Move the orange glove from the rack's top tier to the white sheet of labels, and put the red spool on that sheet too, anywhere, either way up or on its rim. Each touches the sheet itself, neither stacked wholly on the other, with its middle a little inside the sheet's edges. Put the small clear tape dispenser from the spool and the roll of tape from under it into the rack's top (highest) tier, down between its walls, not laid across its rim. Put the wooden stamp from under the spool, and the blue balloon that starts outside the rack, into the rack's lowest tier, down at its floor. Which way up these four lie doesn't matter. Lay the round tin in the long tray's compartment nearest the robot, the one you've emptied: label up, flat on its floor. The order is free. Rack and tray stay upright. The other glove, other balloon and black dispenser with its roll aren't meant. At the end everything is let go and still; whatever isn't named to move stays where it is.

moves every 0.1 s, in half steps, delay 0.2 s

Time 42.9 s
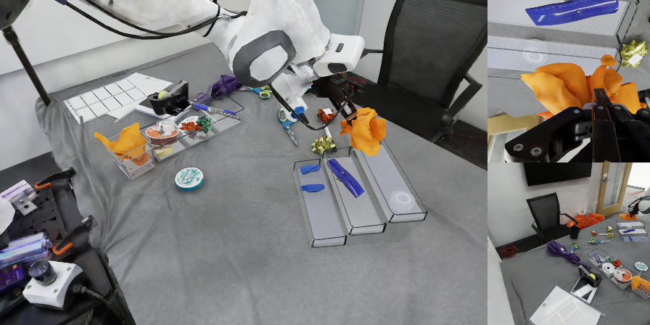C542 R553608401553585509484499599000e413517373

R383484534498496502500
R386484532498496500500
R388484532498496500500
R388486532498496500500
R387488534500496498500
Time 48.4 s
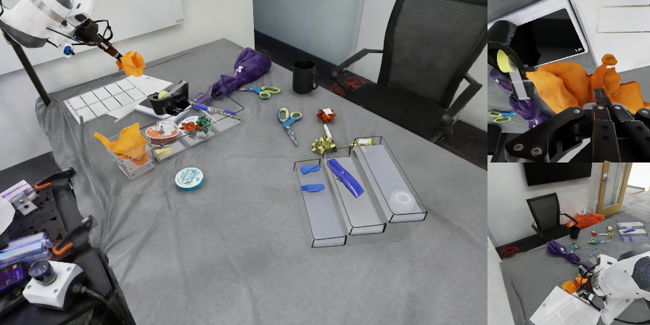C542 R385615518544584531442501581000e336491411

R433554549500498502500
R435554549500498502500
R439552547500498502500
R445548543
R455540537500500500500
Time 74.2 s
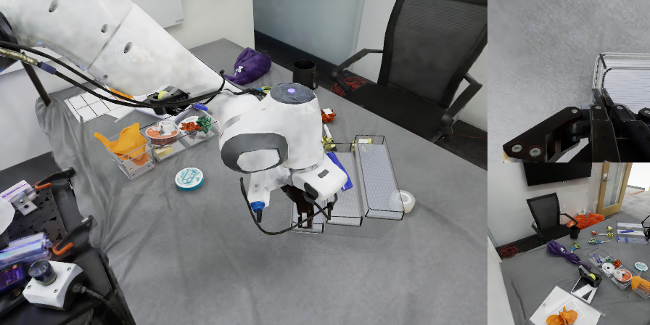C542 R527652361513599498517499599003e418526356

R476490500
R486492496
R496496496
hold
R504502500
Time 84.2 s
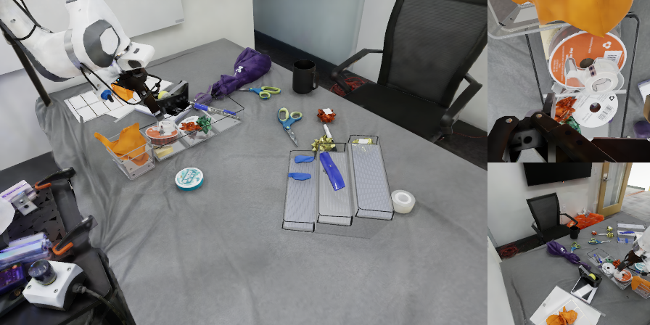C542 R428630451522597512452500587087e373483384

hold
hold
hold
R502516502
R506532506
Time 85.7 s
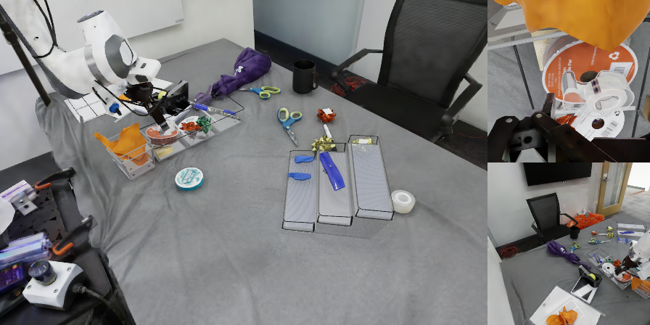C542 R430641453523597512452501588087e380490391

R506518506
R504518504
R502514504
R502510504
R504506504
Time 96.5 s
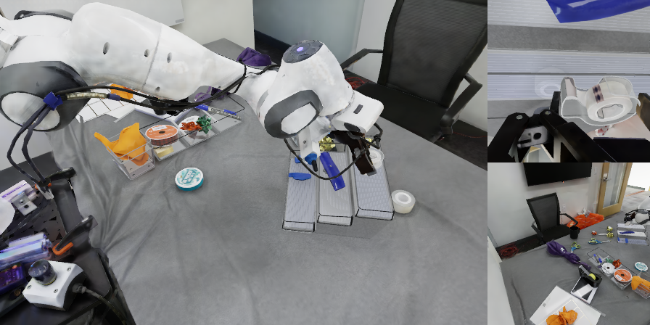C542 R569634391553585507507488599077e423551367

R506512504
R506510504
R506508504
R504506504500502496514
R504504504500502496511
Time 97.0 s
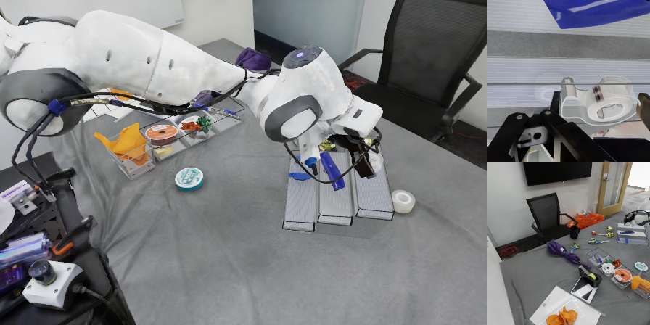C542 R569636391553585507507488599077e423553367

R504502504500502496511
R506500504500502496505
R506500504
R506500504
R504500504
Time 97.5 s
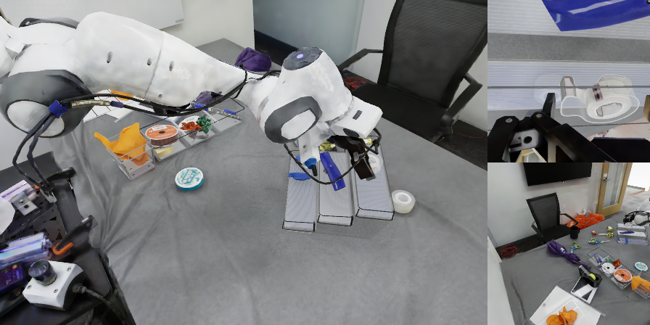C542 R569637391553585507507488599087e423554367

R504500500
hold
hold
hold
hold
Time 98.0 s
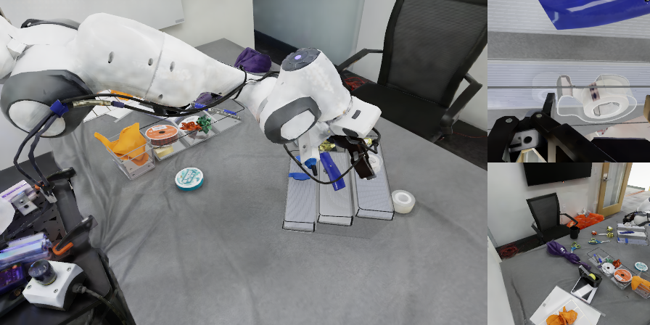C542 R569637392554584506507488599087e423554368

hold
hold
hold
R484486498
R468470496
R454442495
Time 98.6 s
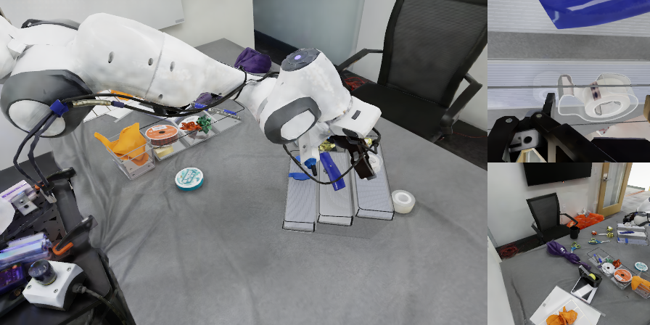C542 R570636392555583506508487599087e423552368

R440416495496498506500
R416420503494494512500
R392434510490492516500
R378458516488490518500
R366476520486488520500
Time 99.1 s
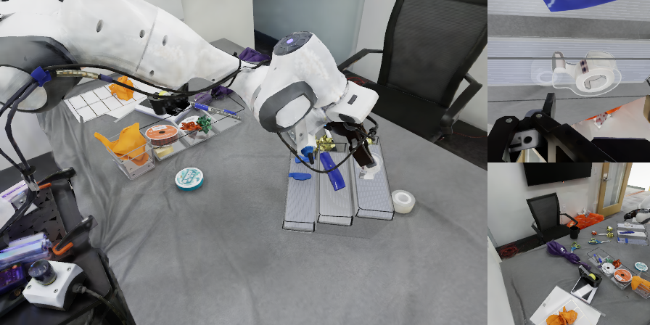C542 R566625394556583507507488599087e421539367

R360486524486486520500
R360490524484486518500
R360488526484486518500
R360486526484486518500
R362484526486486516500
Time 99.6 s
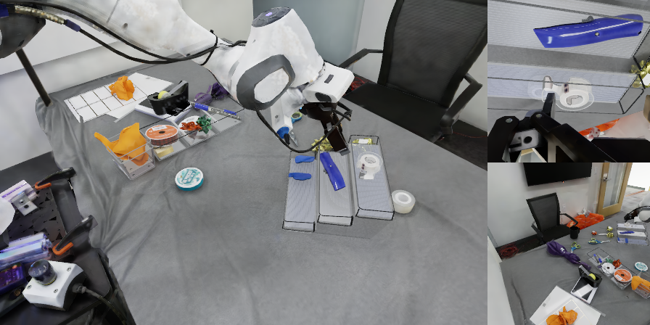C542 R549623399548588505501494600087e416521369

R362484524484486516500
R362484524484486518500
R362484524484486518500
R362484524484486518500
R362482522484484518500
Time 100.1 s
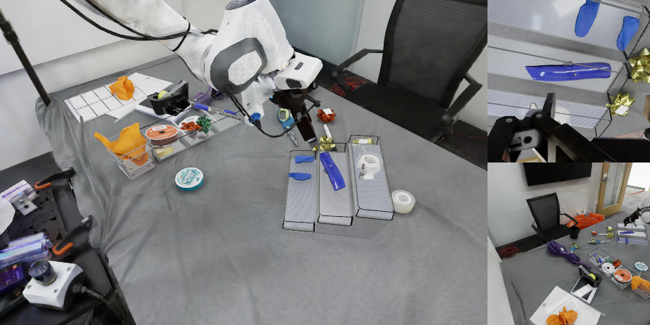C542 R532622406540591503494500600087e409509372

R364482522484484518500
R364482522484484518500
R364482524484482518500
R364482526484482518500
R364482526486482518500
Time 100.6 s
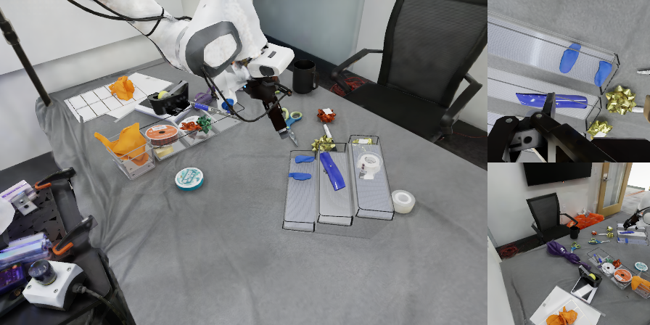C542 R514620412532595500487505599087e401500374

R366480524486482518500
R368480522486480516500
R368480522486480516500
R368482522486480516500
R370482522486478518500
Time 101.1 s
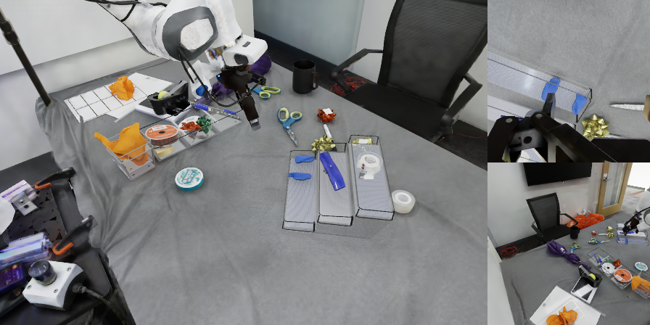C542 R496619419524597497479508598087e394493375

R370482522486478518500
R370480522488478518500
R372480522488478518500
R370482522488478518500
R370484520490478518500
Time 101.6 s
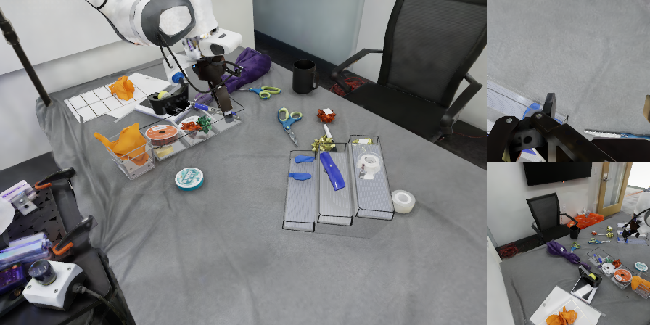C542 R479618426516599493471511595087e386488377

R372484520490478518500
R374486518490476518500
R374488516490476518500
R376490516490476518500
R376494516490476518500
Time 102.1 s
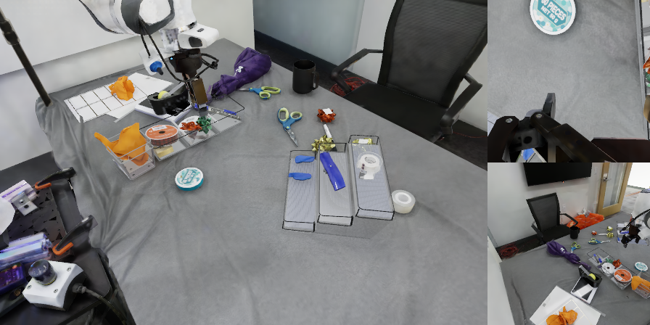C542 R463617432508599491463511592087e381485378

R378496516492476518500
R380498516492478518500
R380500514492478516500
R382502514492476516500
R382504512492476516500
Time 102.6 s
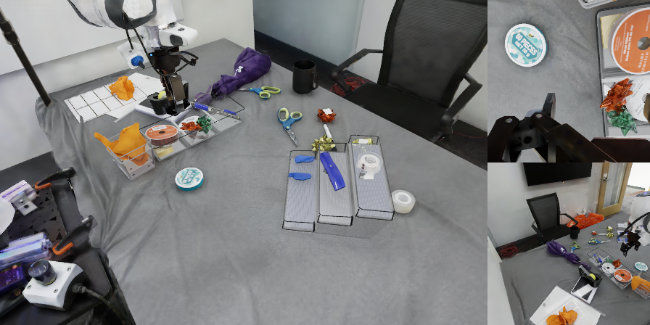C542 R443619440498599488454510588087e376483380

R394518506492478516500
R410528501494480514500
R426534497494482512500
R440538497496484510500
R452532497496486508500
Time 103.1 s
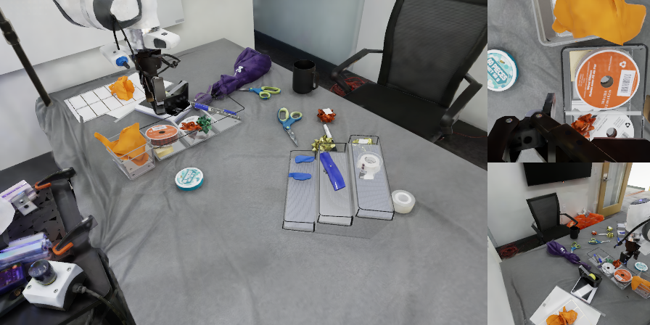C542 R428623444492599485447509584087e375483382

R464530497498488506500
R472526498498490502500
R478524496500490500500
R482522496498490500500
R484522492498490500500
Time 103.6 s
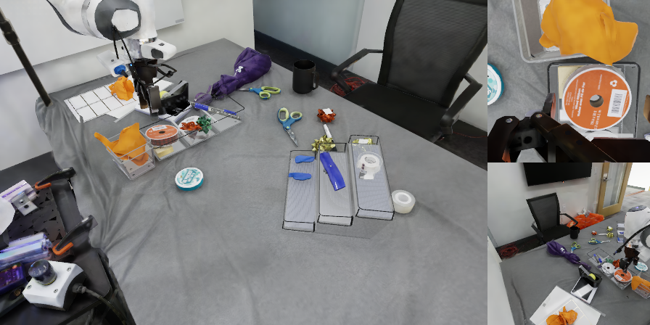C542 R423628445489598484445507583087e377485384

R486522492498490498500
R488520492498490498500
R488514492496490498500
R488508492496492498500
R490504492496492496500
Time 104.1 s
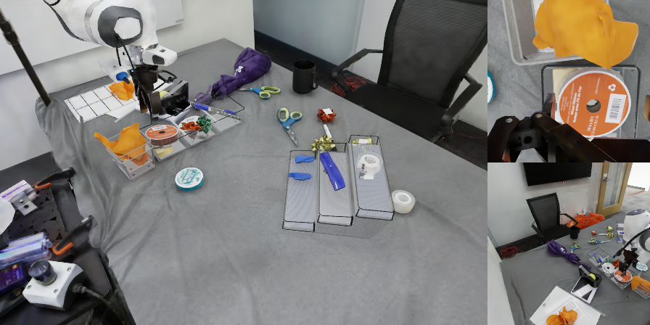C542 R422633445487598484444506583087e380487385

R492500494498492496500
R492500494498492496500
R492500494498492496500
R490500494498494496500
R490498494
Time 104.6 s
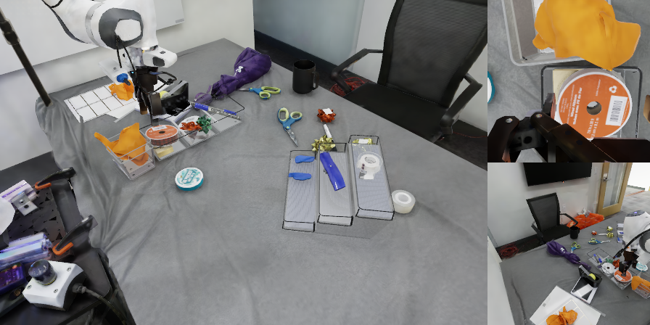C542 R422633445488598484443507582087e380487385

R492498494
R496494496
R498492496
R500492498
R500494498
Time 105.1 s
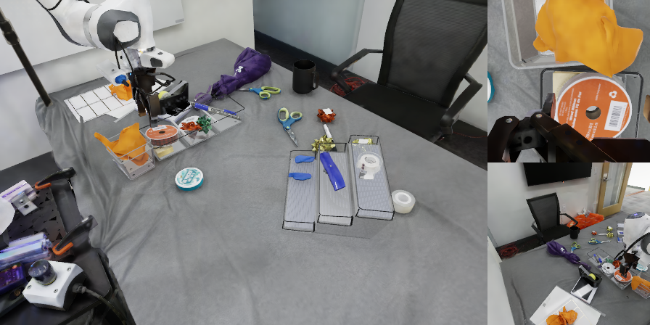C542 R421634444489598483441508581087e380487385

hold
hold
hold
hold
hold
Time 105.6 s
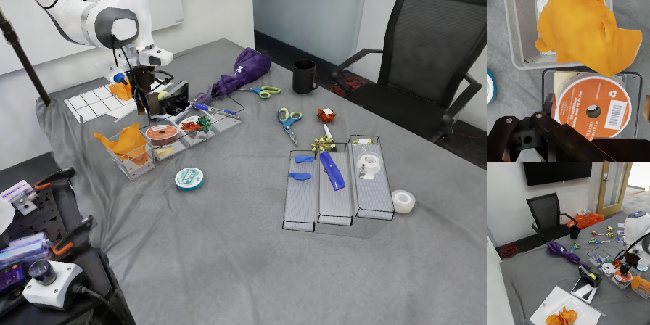C542 R421633444490598483442508581087e379486385

R500520498
R498538498502500498500
R498554498
R496566498502500496500
R500562498
R500554500
R502546502
R502540502
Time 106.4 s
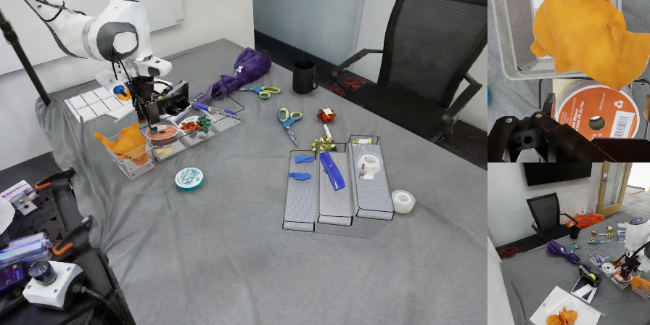C542 R420641443492598484442508581087e382489386

R502538502
R502538500
R504538500
R504540500
R504532502
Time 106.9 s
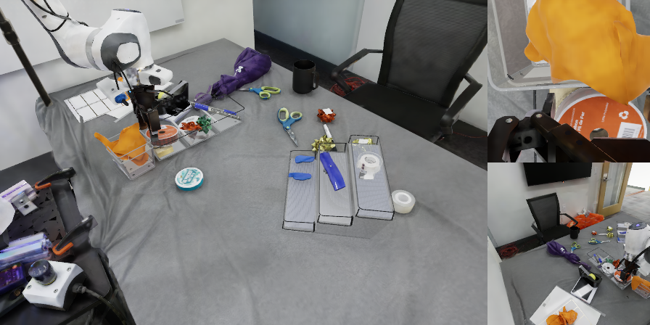C542 R419646442492598484442508581087e385491388

R504530502
R506530504
R506528502
R510526506
R516522510
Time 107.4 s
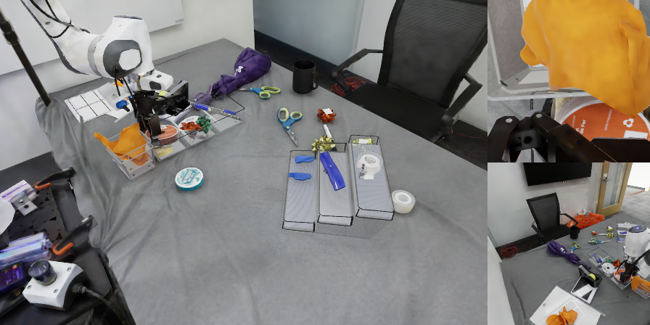C542 R419649442492599485442508581087e387493389

R516520512
R518518512
R516516510
R514516508
R514516506
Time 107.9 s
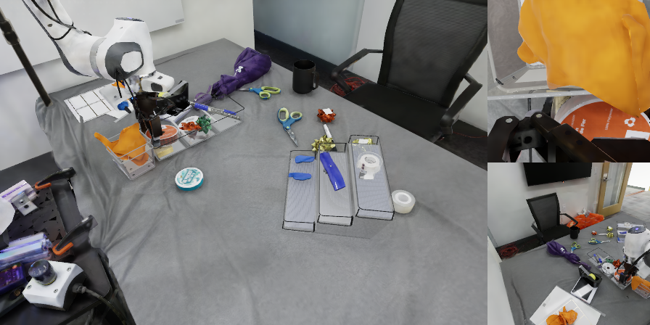C542 R420650442492599485442508581087e388494389

R512516506
R510514506
R506510504
R504504500
hold
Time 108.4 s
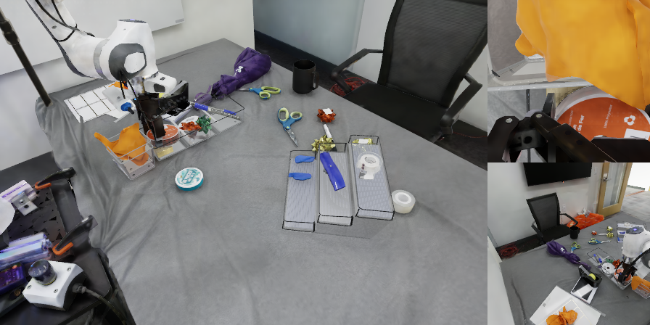C542 R421651443493599485442508581088e389495391

hold
hold
R502500500502502500460
R502500500502502500460
R500500500502502500460
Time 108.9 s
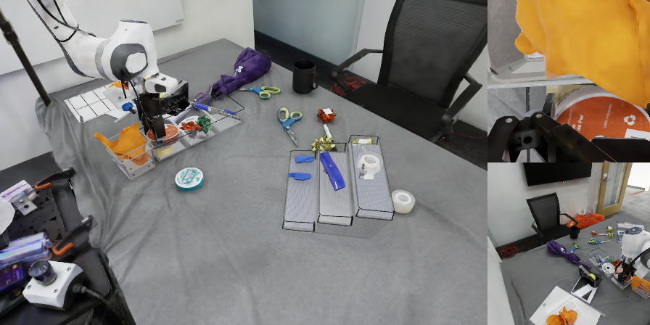C542 R421652443492598484442509581087e389496391

hold
hold
hold
hold
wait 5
R496500498
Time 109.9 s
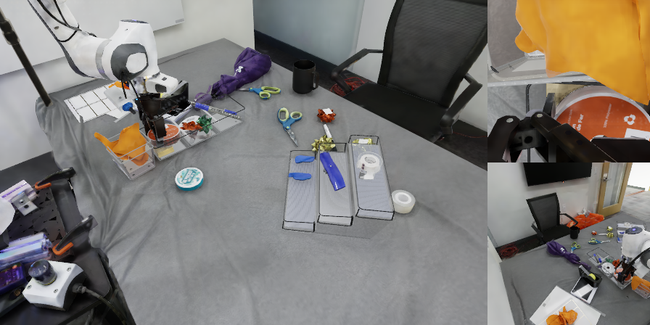C542 R422652443493599484442509581087e389496391

R496500498
R496500498
R496500498
R496500498
R496500498
R496500498
R496500498
R496500498
R496500498
R496490498
R496480498
R496470498
R496460498
R498444498
R498430498498494500490
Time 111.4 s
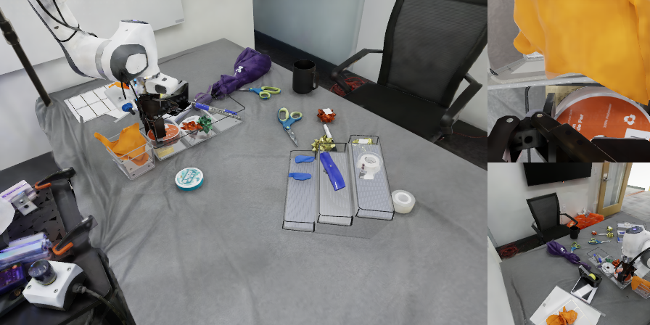C542 R422651443492599486444507582087e389495390

R500394496496494500490
R500362494496494498490
R500382494496494498490
R498412490496494496490
R496450488496494498490
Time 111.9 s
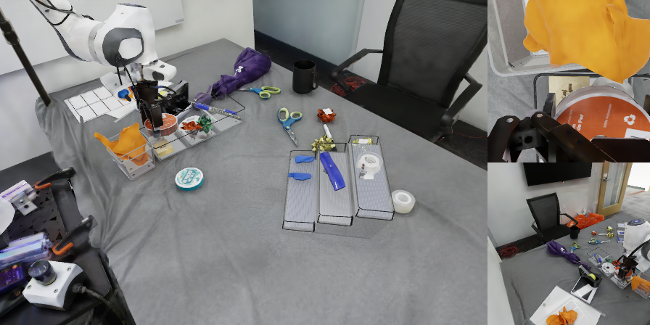C542 R422640444491599486444506583087e384490387

R494474490498494500490
R496484492498494502490
R498484496
R500484498
R500484500
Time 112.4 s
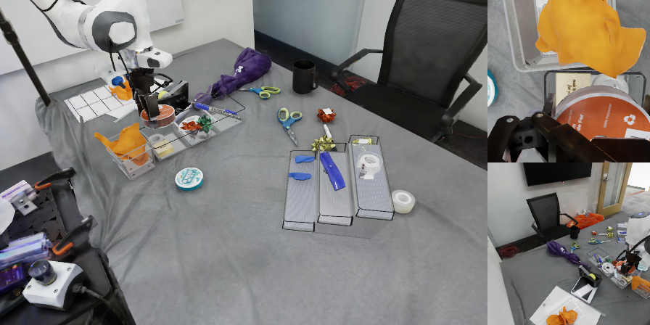C542 R421633443491599485443507582087e378485384

R500488502
R500494500
hold
hold
R500504500
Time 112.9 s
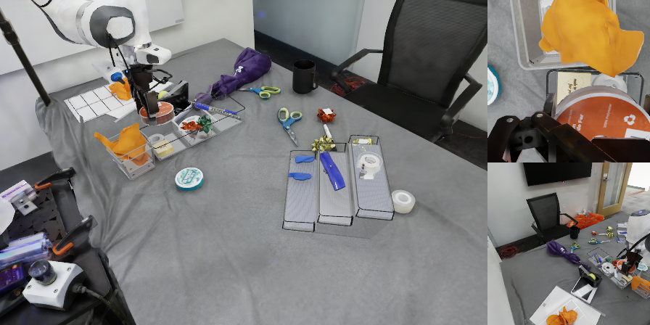C542 R421631443492598484442508581087e376484383

R500504500
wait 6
R496468506
R492432512
R476414528502498498490
R463404541502494496490
R447424553502492496490
R435450559502492496490
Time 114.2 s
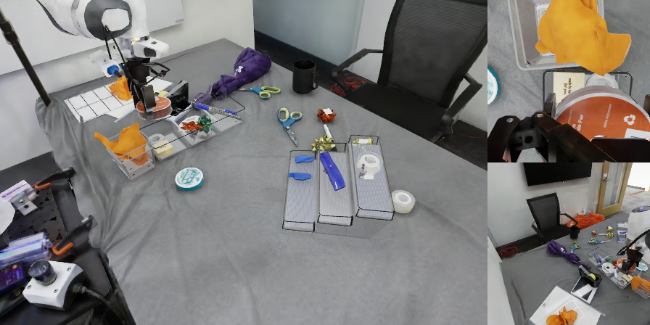C542 R419625445491599486442506581087e373482383

R429470561502492496490
R427486561502494496490
R427494561
R429496563502500496490
R429502565504500496490
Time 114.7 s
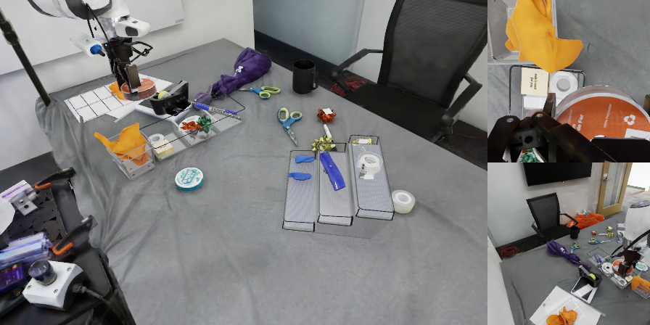C542 R406617458493599488436505577087e365480383

R429508569504500496490
R429512571506500496490
R429520573506498496490
R431524575506498496490
R433528573506498496490
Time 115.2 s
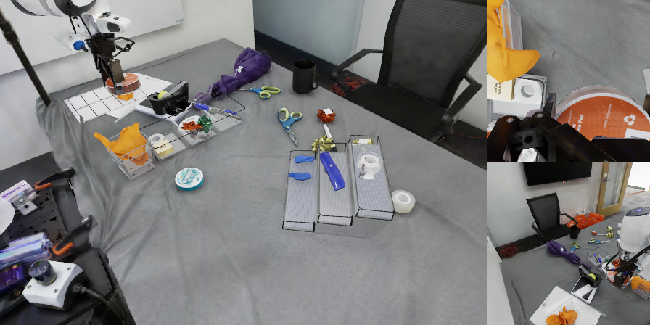C542 R393618467494599489434504575086e363480386

R435532575506498494490
R433534575506498494490
R433536573506498494490
R431536575506498496490
R431538575506496496490
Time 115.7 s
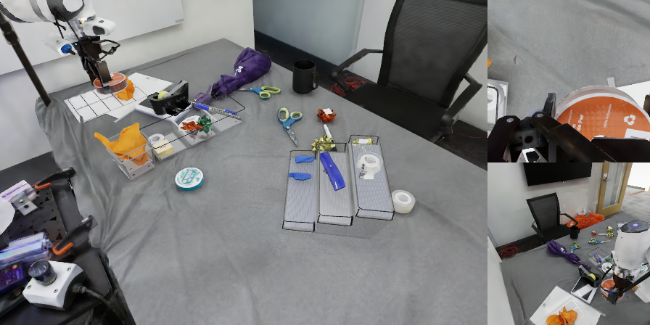C542 R379623477495599491432503573086e364483392

R433538577506496496490
R435538577506498496490
R435540579506498494490
R437540579506498494490
R435542579506498494490
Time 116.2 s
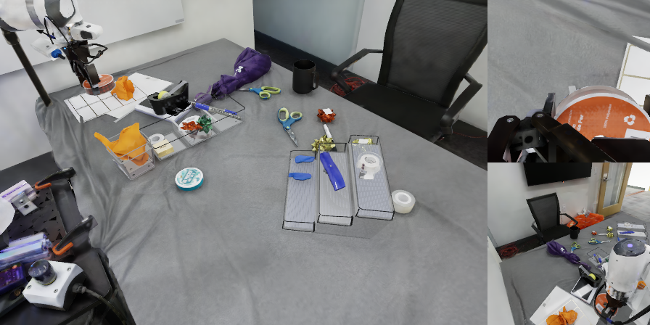C542 R363629487496600493428502570086e366488401

R435542581506498494490
R437542581506498494490
R437544583508498496490
R435544583508498496490
R437544581508498494490
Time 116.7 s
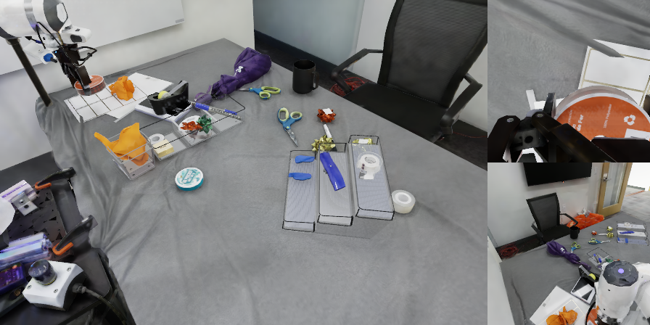C542 R351634497497600495426501567086e365494410

R441556577506500494490
R445566573506500494490
R453572567506500494490
R471558554506500496490
R485558540506502496490
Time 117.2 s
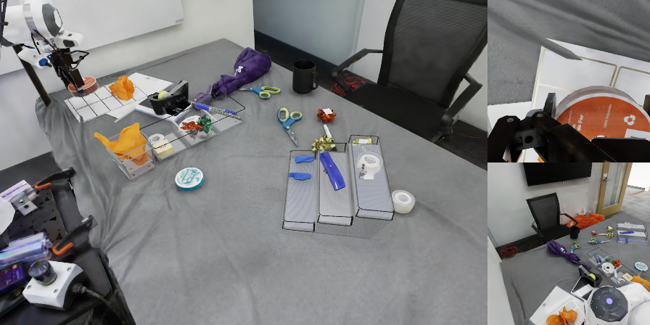C542 R338642508498600497423500564086e363502420

R500556530504504496490
R504554524504504494490
R502550522504504494490
R498544522506504496490
R498536522506502496490
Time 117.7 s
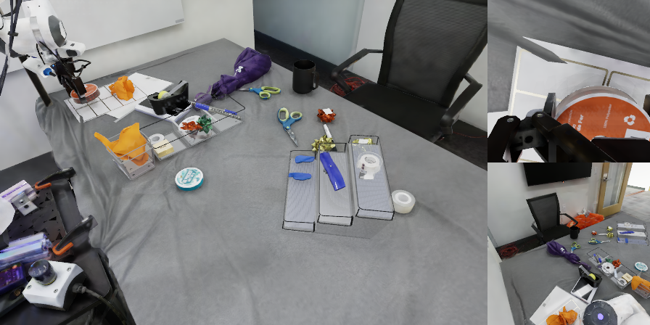C542 R337651510498600497423500564086e362509426

R498532520504502496490
R500528518504502494490
R500526518504502494490
R500526518504504494490
R498524518506504494490
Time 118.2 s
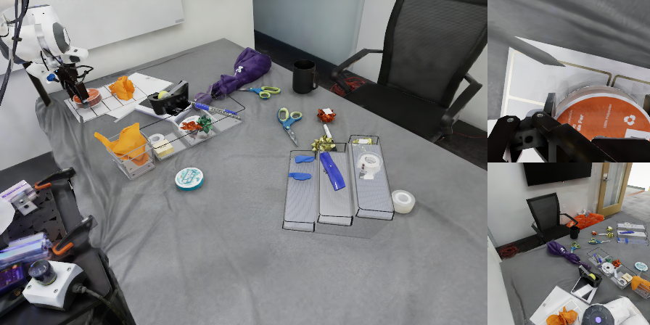C542 R336655510498600497423500564086e362512428

R498522518506504496490
R498518516504502496514
R500514516504502496500
R500512516504502494500
R500512516504502494500
